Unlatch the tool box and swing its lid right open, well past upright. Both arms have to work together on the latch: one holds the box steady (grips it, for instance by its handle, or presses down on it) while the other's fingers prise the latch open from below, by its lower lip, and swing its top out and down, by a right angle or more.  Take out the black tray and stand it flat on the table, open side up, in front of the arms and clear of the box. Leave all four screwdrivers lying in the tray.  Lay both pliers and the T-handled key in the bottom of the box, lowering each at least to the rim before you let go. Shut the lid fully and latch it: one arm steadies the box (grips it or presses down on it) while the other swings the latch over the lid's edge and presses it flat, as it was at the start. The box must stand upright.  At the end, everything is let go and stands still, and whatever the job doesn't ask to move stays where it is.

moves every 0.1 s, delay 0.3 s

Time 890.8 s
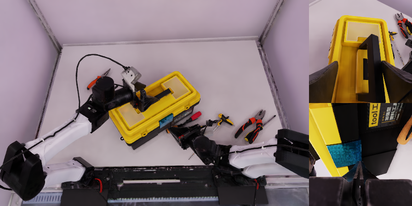C559 R508709345449525582514597479000 L490679369582519554556489418076

R495499500501497499500 L502511497
R496499500501497499500 L502511497497501502500
R497501499501497498500 L502511497497501502500
R497500500501497499500 L502511498497501502500
R497501499 L502511497497502502500
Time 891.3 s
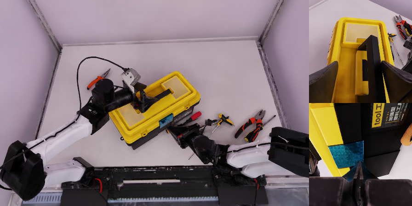C559 R507708346448523582512597481000 L490679369583516554556489418076

R497502499500497498500 L502512497497502502500
R497503499500498498500 L502511497497502502500
R497503499500498498500 L502511497497501502500
R497503499500498497500 L502511497497501502500
R497503499500498498500 L502512498497501502500
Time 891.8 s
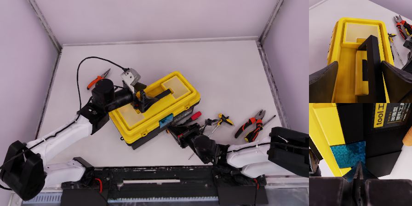C559 R507707346448522582511598481000 L490679369583516554556489418076

R497503499500498498500 L502512497497501502500
R497502499500498498500 L502511497497502502500
R497502499500498498500 L502511497497502502500
R497502499500498498500 L502511497497502502500
R497502499500498498500 L502511498497501503500
R497502499500498498500 L502512498497501503500
R497502499500498498500 L502511498497501503500
R497502499500498498500 L502511497497501502500
R497502499500498498500 L502511497497502502500
R497502499 L502511497497502502500
R498501499 L502511497496502502500
L502511497497501503500
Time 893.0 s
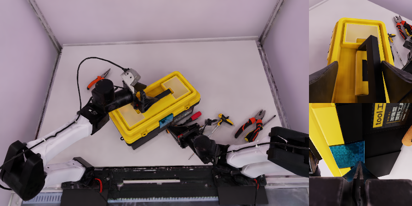C559 R507708346447522582513597481000 L490679369583516554556490418076

L502511498497501503500
L501511498497501503500
L502511497497501502500
L502511497497502502460
R499499501 L502511497497502502460
R499498501 L500512499497500503460
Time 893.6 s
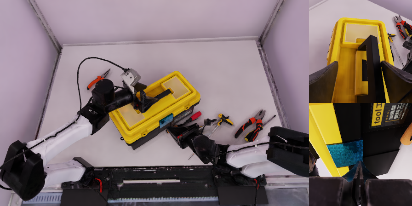C559 R507709345447523581514597481000 L491679368583516553555489417071

R499497501 L495516504496498505461
R499497501 L495517504496497505466
R499497501 L494520504495497506482
R499497501 L494523504494497507500
R499497501 L494523503493497507500
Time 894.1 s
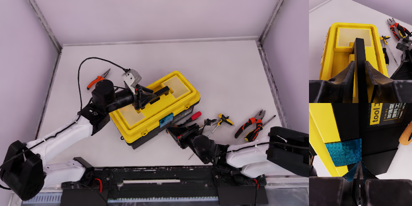C559 R507709345447524581515597481000 L493676367586511550551490415000

R499496501 L495523503494497507500
R497496504 L495523503494498507500
R495496507 L495523503493498507500
R494496508 L495523502493498507500
R493498508 L495523502493498507500
R493495507 L495523502493498506500
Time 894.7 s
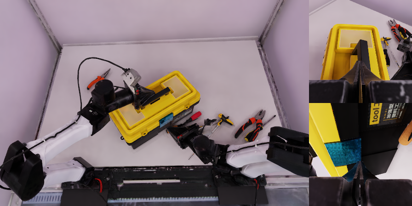C559 R506709346447524581515597481000 L493676367585511551552490415000

R492492508501499503500 L495523502493498507500
R493490506502499504500 L495523502493498507500
R494490504502499504500 L495523502493498507500
R496492501502499504500 L495523502493498507500
R496492501502500504500 L495523502493498507500
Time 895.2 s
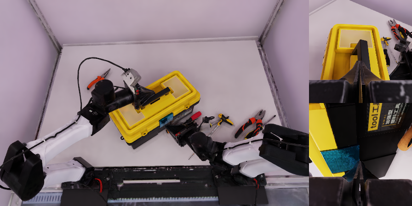C559 R505710349448526581517596480000 L493676367585511551552490415000

R497492502502500504500 L495523502493498506500
R498493502501500503500 L495523502493498506500
R498492502501500503500 L495522502494498506500
R498492502501500503500 L497514500496500504500
R498492501501500503500 L500512495496502503500
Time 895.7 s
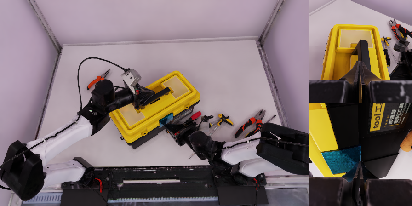C559 R504710349447526581517597480000 L492678368584514552553490416000

R498492501501500503500 L501511494496503502500
R498492501502501503500 L502511494496503502500
R498492501501501503500 L502511494496503502500
R498492501502501503500 L502511494496503502500
R499492502501501503500 L502511494496503502500
R499492502501501503500 L502510494496503502500
R499492502501501503500 L502510494496503502500
R498492501501501503500 L502510494496503502500
R498492501502501503500 L502510494496503502500
R498492501501501503500 L502510494496503502500
R499492502501501503500 L502510494496503502500
R499492502501501503500 L502510494496503502500
R499493502501501503500 L502510494496503502500
R498493501501501503500 L502510494496503502500
R498493501501501503500 L502510494496503502500
R498493502501501503500 L502510494496503502500
R500493500501501503500 L501497496496503502500
R502492498501501503500 L501483498496503502500
R503492496501501503500 L502479496502503506523
R506493495501501503500 L505472495511503507523
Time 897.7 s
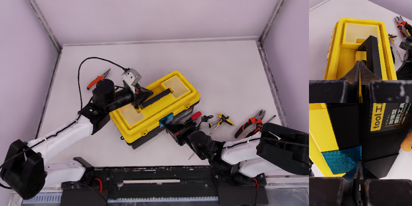C559 R504710349447526581517597480000 L491680369582518555557489418000

R506498496 L508468493520503508540
R506503496 L510469489525504509529
R506508497 L511472487524504508538
R506508497 L511481485521505508523
R506507498 L511494486514506504513
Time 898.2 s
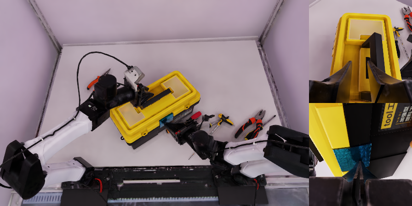C559 R504706348445522581513598482000 L490678370578524558559503419043

R506507499 L513504485508508501500
R506507499 L507504492506505498500
R506507498 L503504496504503497500
R505507498 L503507496503502498500
R506507499 L504499498504502496500
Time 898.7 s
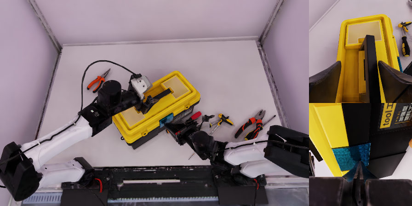C559 R504706348445522581513598482000 L492679367578522558554520418065

R506507499 L506490500506502494500
R505507498 L507486501507502493500
R505507498 L508484502508502492500
R505507498 L507485502507502492500
R505507498 L507485501507502493500
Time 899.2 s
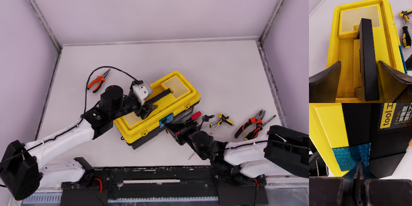C559 R504706348446522581513598482000 L491686366578528557553520418065

R505507498 L506485500506502494500
R505506499 L505485500505502494500
R505506499 L505485500505502495500
R504505499 L505485500505502495500
R504505499 L505485500505502495500
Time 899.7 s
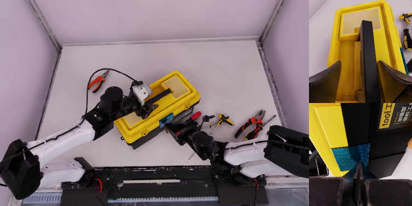C559 R505707348446522581513597482000 L492686366578525557554521418065

R504505499 L505485500505502495500
R504505499 L505485500505502495500
R504505499 L505485500504502495500
R504505499 L505486500504501495500
R504505499 L505487499503501495500
R504504499 L504488499503501496500
R502502499 L504489499502501496500
L503490499502501496500
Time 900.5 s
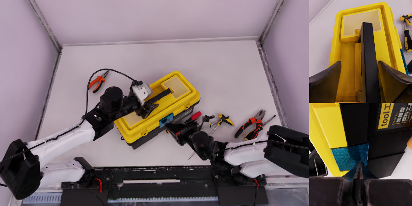C559 R505707348446523581514597482000 L492685366578523558554522418065

L503490499502501496500
L503490499502501496500
L504490499502501496500
L504490499502501496500
L503491499502501497500
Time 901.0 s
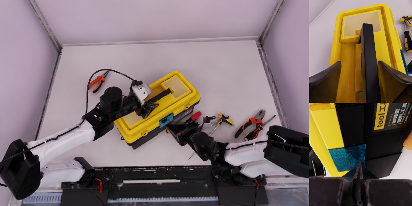C559 R506708348447523581514597481000 L492685366578522558554522419065

L502492499501501497500
L502493498
L502493498
L503493498
L503494498
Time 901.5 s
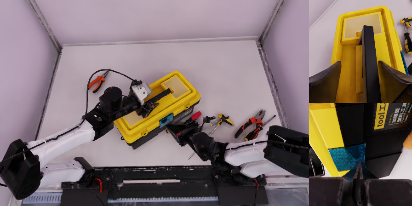C559 R506708348447523581514597481000 L492684367579521558554522419065

L503493498
L504493496501501498467
L505494495501501498467
L507494493501501498460
L507494493501500498466
L505494495501500498471
L503494497500500498482
L503494497500500498482
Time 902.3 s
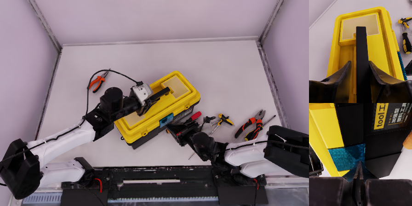C559 R506708348447523581514597481000 L494684366579521557553523418019

L503494497500500498482
L501494499495500494490
L500494501490500491490
L498494503484500487490
L499494504481501485490
L499494505479502485490
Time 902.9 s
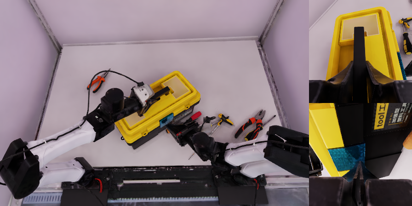C559 R506708348447523581514597481000 L494684366579521558554521419019

L499494505478502485490
R498499503 L500494503483501489490
R497499505 L501494501489501493490
R495499507 L502494500494501496490
R493498509 L503494499496501497490
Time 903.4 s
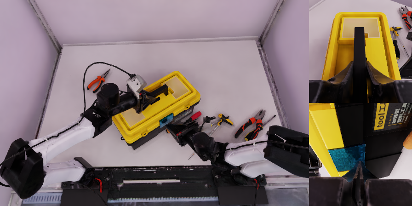C559 R506708348447523581514597481000 L492684368582520554556495417019

R492497508 L503494499496501497490
R492493507 L503494499496501497490
R491490505502499502500 L503494499496501497490
R492490505502499502500 L503494499496501497490
R492491505 L503494499496501497490
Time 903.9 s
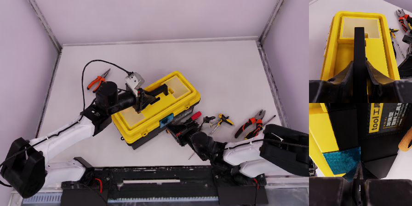C559 R506710348448525581516597480000 L492684368582519554556492417019

R493491504 L503494499497501497490
R493492504 L503494499497501498490
R493492504 L503494499
R493492504 L502494499
R493492504 L502494499
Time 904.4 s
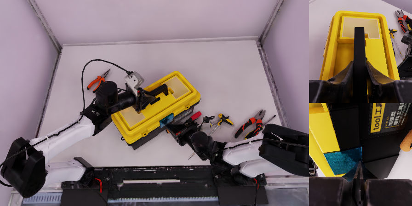C559 R506710349448525581515597480000 L492684368582520553556490418019

R493492504 L502494499
R493492504 L502494499
R494492504 L503494499
R495492504 L503494498
R497492503501500503500 L503494498
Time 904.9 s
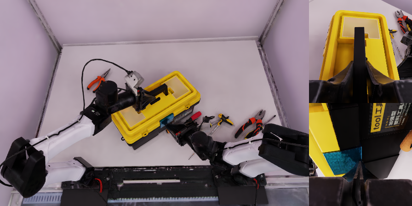C559 R505710349447525581516597480000 L492684368582520554556489418019

R497492503501500503500 L503494498
R497492503501500503500 L503494498
R497492503501500503500 L503494498
R497492503501500503500 L503494498
R497492503501500503500 L503494498
R497492503501500503500 L503494498
R496492504501500503500 L503494498
R496492505501500503500 L502494499
R495492506501500503500 L502495499
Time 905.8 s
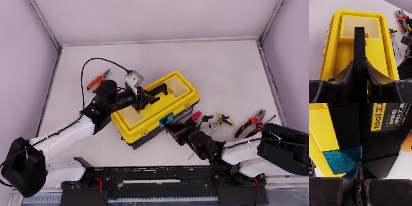C559 R505710349447525581517597481000 L491684369582521554556488418019

R495492507501500503500 L502495499
R495492507501501503500 L503494498
R496493507501501503500 L503495498
R496493507501501503500 L504495497501502498490
R496493507502501503500 L504494497501502498490
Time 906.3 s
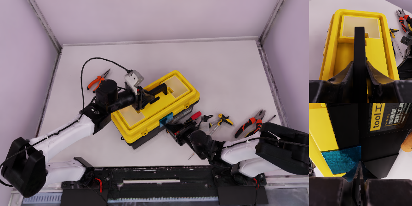C559 R504710349446526580517597480000 L491684369581521554557489419019

R497493507502501503500 L504495496501502497490
R497493507502501503500 L504495496501502497490
R498492506502502503500 L504495496501502497490
R498491505502501504500 L504494496501502497490
R498491505502501504500 L504494496501503497490
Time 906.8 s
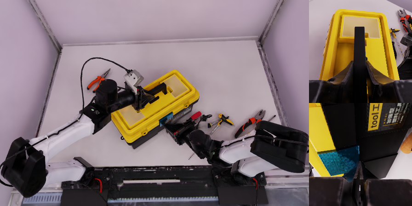C559 R503711350446526580518596480000 L491684369581522555558489419019

R498491505502502504500 L504495496501503498490
R498491505502502504500 L504494496501503498490
R498491505502501504500 L504494496501503498490
R499491505502501504500 L504494496501503498490
R499490505502501504500 L504494496502503498490
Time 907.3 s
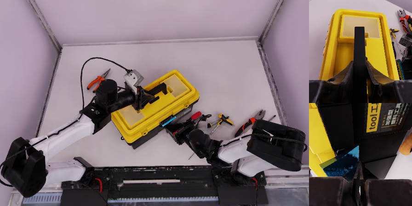C559 R503712350446527580518596480000 L491684369581522555558489419019

R499490504502501504500 L504494496502503498490
R499490504502501504500 L504495497502502498490
R499490504502501504500 L504494497502502498490
R498490504502501504500 L504495497502503498490
R499490504501501504500 L504494497502502498490
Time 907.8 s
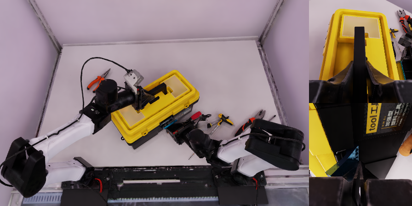C559 R503712350446526580518596480000 L491684369581522554558488419019

R499490504501502504500 L504494497502503498490
R499490503501502504500 L504494497502502498490
R499490504501502504500 L504494497502503498490
R499490504501502504500 L504495497502502498490
R499490504501502504500 L504494497502502498490
R499490504501502504500 L504494497502503498490
R499490504501502504500 L504495497502502498490
R499490503501502504500 L504494497502502498490
R499490503502501504500 L504494497502503498490
R499490503502501504500 L504495497502502498490
R499490503502501504500 L504494497502502498490
R499490503502501505500 L504495497502502498490
R499490503502501505500 L504494497502502498490
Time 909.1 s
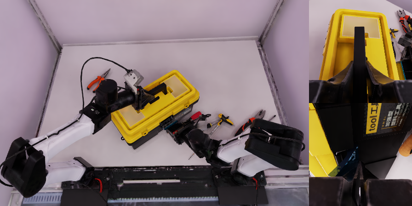C559 R503712351446527580518596480000 L491684369581522554558488419019

R499490503502501505500 L504494497502502498490
R499490503502501505500 L504495497502502498490
R499490503502501505500 L504494497502502498490
R499490503502501504500 L504494497502502498490
R499490502502501504500 L504494497502502498490
R499490502502501504500 L504495497502503498490
R499490502502501504500 L504494497502502498490
R504495495499501502500 L504495497502502498490
R509499488497501501500 L504495497502502498490
R514503481494501499500 L504495497502502498490
R518507476493502497500 L504495497502502498490
R523508469492502496500 L503495498503502498490
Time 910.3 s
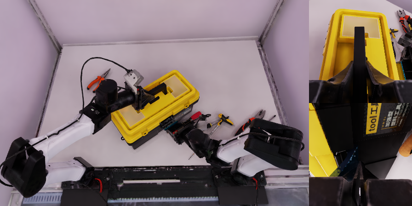C559 R504712350447527580518596479000 L491684369581522554557488419019

R529512463492502493500 L502495499503502498490
R533526465491502487500 L501495500503501498490
R533524473494502482500 L500495501503500499490
R531518483498504479500 L500495502503500499490
R517506503497503477500 L500495503504500499490
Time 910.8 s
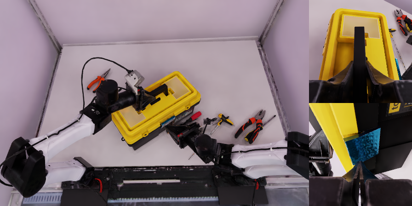C559 R506697340441518579500597478000 L492684368583522552555487418019

R502493519496502478500 L499494503504500499490
R499507519495501478500 L499495503503500499490
R499533507494497475500 L500495502503500499490
R501548490494492477500 L499494503504499499490
R504543487495492481500 L499495503504499499490
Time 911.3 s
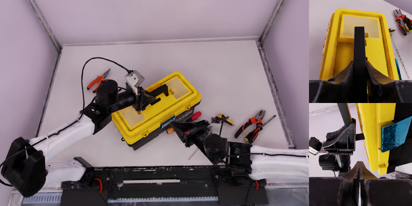C559 R509682345449518584497597478000 L492684368583522552555486418019

R504539489495494483500 L499495503504499499490
R505538489496495484500 L499495503504499499490
R505539489495495483500 L499495503504499499490
R505538490496495483500 L499494503504499499490
R506538491496496483500 L499495503504499499490
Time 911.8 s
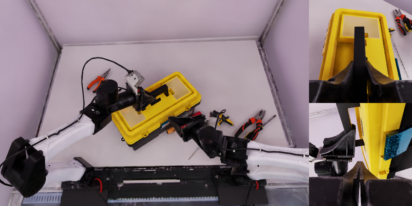C559 R508685344448523582504597476000 L492684368583522552555486418019

R505537491496496484500 L499495503504499499490
R505537490496496484500 L499495503503499499490
R505537491496496484500 L499495503504499499490
R505537491496496484500 L499494503504499499490
R505537491496496484500 L499495503504499499490
R505536491496496484500 L499495503503499499490
R505536491496496484500 L499495503503499499490
R505535492496496485500 L499495503504499499490
R505533492496496486500 L499495503504499499490
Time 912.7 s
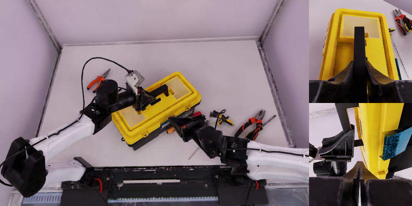C559 R508685344448523582506597476000 L492684368583522552555486418019

R505532492496496487500 L499495503504499499490
R505532492496497487500 L499495503503499499490
R505532493496497487500 L499495503503499499490
R505532493496497487500 L499495503503499499490
R505532493496497487500 L499495503503499499490
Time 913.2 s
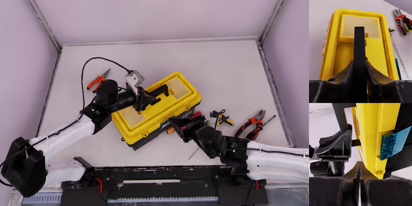C559 R508686344447525581508597476000 L492684368583522552555486418019

R505532493496497487500 L499495503503499499490
R505532493496497487500 L499495503503499499490
R505530493497497488500 L499495503503499499490
R505526494497498489500 L499495503503499499490
R504518496498499492500 L499495503503499499490
R502511497499499495500 L499495503503499499490
R502509498499499496500 L499495503503499499490
